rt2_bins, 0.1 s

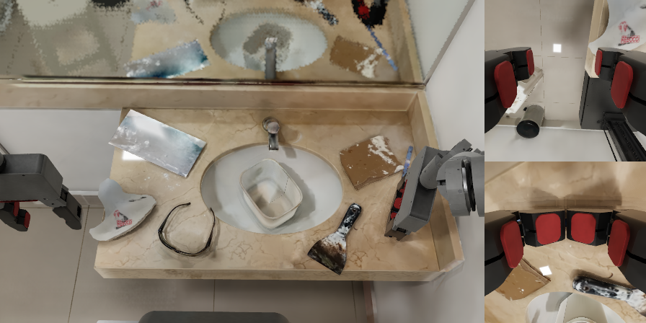R 469 -451 -8, 13 -7 -99, -93 34 -15, 0. L 384 436 130, 0 1 -100, 0 -100 -1, 106. Camera -12 -25 1155, 48 0 -88, 1 -100 1

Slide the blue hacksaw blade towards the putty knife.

0 122 128 128 128 129 129 255 128 128 128 128 128 128 0
